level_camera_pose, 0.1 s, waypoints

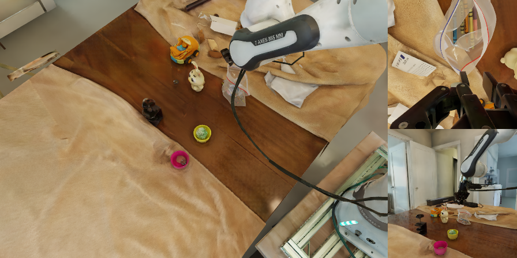R 123 757 645, -14 97 20, -91 -5 -41, 27. Camera 896, -2 89 46, 100 2 0
R531689411486597520409495459027

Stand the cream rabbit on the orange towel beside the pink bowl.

R527685414474595519427493432067
